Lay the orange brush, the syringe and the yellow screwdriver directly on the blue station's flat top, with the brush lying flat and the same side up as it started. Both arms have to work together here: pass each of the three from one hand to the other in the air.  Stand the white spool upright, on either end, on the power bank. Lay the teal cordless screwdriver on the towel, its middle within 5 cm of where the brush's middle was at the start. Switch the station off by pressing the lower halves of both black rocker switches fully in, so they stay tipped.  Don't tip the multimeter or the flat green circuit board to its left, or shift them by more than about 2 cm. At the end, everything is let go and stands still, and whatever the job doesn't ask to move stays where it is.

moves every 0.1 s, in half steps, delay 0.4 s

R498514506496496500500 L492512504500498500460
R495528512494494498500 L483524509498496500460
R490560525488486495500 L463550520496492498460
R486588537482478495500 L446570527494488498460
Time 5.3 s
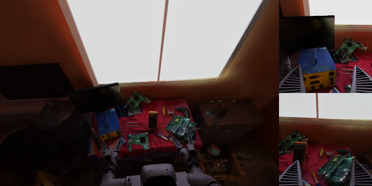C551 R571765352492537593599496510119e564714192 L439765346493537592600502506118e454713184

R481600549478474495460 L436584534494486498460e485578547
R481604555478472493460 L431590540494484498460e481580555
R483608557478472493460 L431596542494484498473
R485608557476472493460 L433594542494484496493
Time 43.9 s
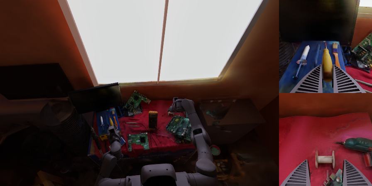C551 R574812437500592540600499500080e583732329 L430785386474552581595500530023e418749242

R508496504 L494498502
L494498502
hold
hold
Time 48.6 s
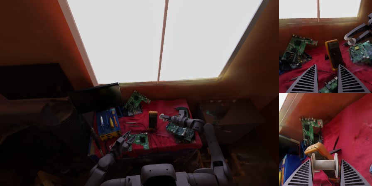C551 R544789404437556553566575499068e606752283 L480780364556538574580499440049e399721226

R389492415501506548490 L504496502e504508500
R398490422501504546490
R408490430503504544490
R435496452502504530490
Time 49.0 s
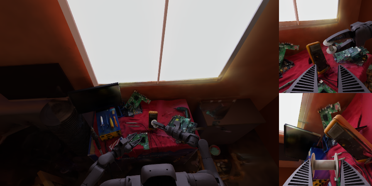C551 R523786387423530557537593501068e595759261 L490780360570535563567500426049e396720232

R458498469499504520490
R481496487499502510490
R490500493
hold
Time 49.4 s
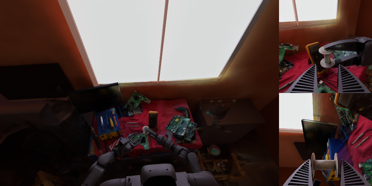C551 R504784373419504559508600503068e583760246 L491780360570535563567500425049e396721232

hold
R496500498
hold
hold
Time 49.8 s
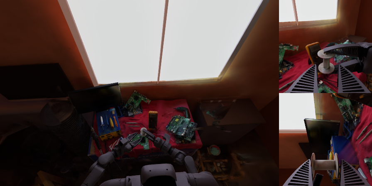C551 R500784370420500560501600503068e579759243 L491780360570535562567500425049e396721232

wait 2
L508504506
L515508515
L528518532
L537524544
L533518548
L527512546
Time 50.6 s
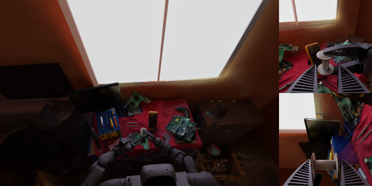C551 R500784370420499560501600503068e579759243 L492780360570535562566500425049e397723234

L518508533
L509504523
L501504510502500502460
L498504504500500502460
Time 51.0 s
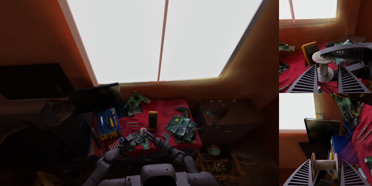C551 R500784370420499560501600503068e579759243 L500784367570535562566499425049e399729241

L498504502500500502470
L504504496498502500480
L502504496498500500480
L502504496500500500480
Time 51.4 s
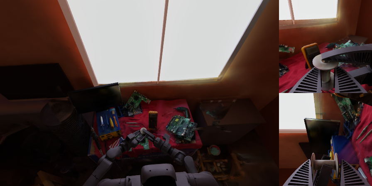C551 R500784370420499560501600503068e579759243 L502785371570535562566501425026e400733245

L502502496
L502502496
L502502496
L502502496
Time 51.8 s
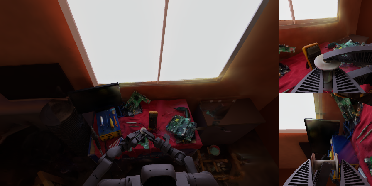C551 R500784370420499560501600503068e579759243 L501785371570535563566501425021e400733245

L502502496
L502502496
L502502496
L502502496
R500498500500500500525 L502502496
R500498500500500500525 L502502496
R500498500500500500522 L502502496
R502500500500500500505
